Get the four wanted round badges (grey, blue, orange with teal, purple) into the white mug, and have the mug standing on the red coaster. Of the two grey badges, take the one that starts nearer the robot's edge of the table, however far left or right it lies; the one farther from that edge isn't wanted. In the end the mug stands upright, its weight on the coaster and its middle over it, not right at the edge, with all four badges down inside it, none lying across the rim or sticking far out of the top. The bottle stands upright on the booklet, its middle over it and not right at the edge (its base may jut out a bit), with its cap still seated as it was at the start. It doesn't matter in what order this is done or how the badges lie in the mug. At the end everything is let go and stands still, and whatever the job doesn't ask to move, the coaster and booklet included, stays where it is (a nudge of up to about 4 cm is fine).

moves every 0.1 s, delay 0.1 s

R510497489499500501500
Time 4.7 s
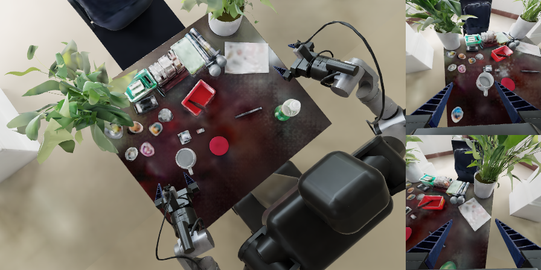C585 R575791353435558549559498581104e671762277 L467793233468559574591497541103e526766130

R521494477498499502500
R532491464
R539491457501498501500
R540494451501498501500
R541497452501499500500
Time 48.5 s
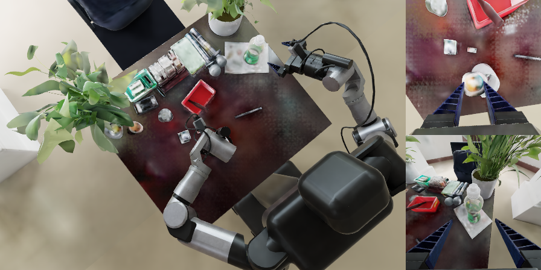C585 R572804361432553550559500581103e655775273 L507825268494599511587500550047e481744205

L525505496
L513513500e508514502
L503519500e507515498
L501519500
L498517501
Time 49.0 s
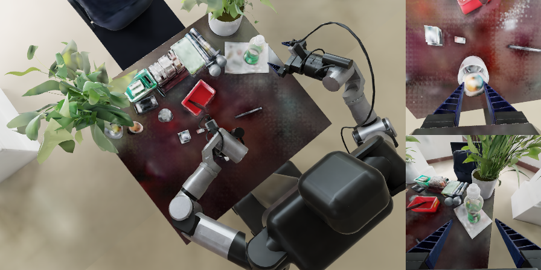C585 R572804361432553550559500581103e655775273 L517831266495599509587500549047e485749208

L499516501
L499509502
L499502502
L499498503
L499498503
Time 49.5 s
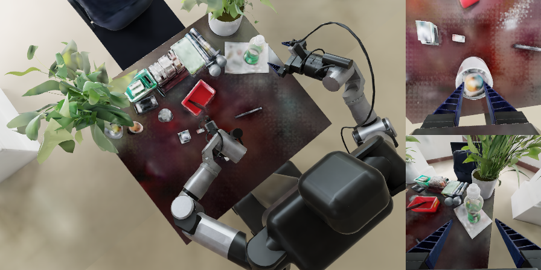C585 R572804361432553550559500581103e655775273 L517835266495600509587500549047e486752208

L499498503
L499498503
L499499502
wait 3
L500499500500500500514
L500499500500500500506
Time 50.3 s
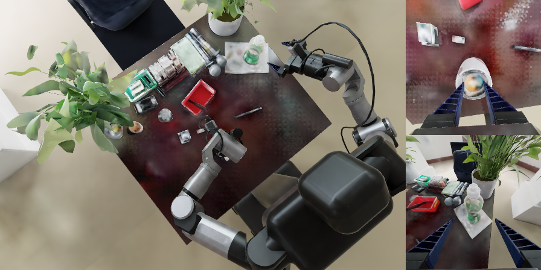C585 R572804361432553550559500581103e655775273 L517835267495599509587500549049e486751208

hold
hold
hold
hold
L501486499500500500505
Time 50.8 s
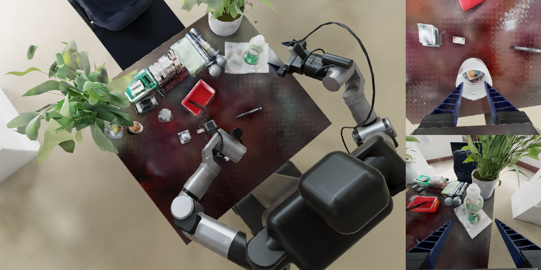C585 R572804361432553550559500581103e655775273 L516835267495599509587500549053e485750207

L501472499500500501505
L506459492509500505540
L512454480516500509540
L518464472514502507533
L519476474511503505514
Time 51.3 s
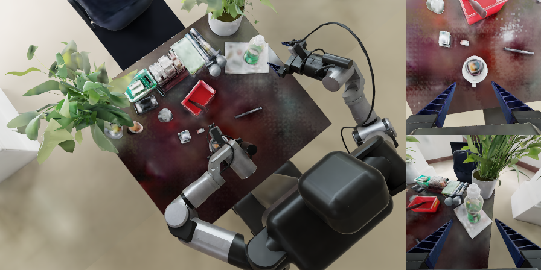C585 R572804361432553550559500581103e655775273 L520816260485596525586500550098e481746203

L510489484505502503505
L506497494
hold
hold
hold
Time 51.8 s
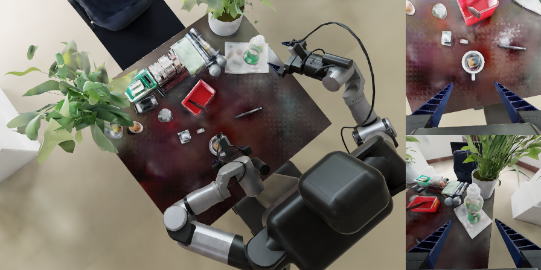C585 R572804361432553550559500581103e655775273 L522814256483594529587500549102e480746201

hold
hold
hold
hold
hold
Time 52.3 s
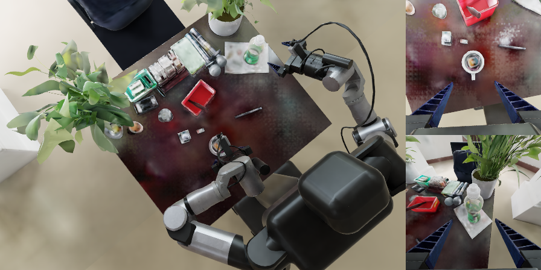C585 R572804361432553550559500581103e655775273 L522814256483594529587500549102e480746201

hold
hold
hold
hold
hold
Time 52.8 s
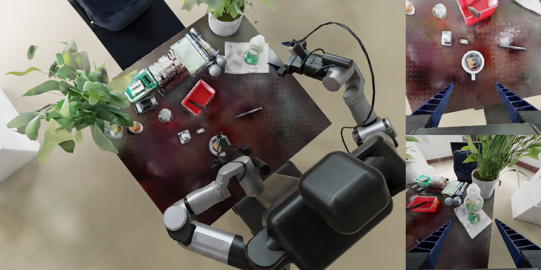C585 R572804361432553550559500581103e655775273 L522814256483594529587500549102e480746201

done
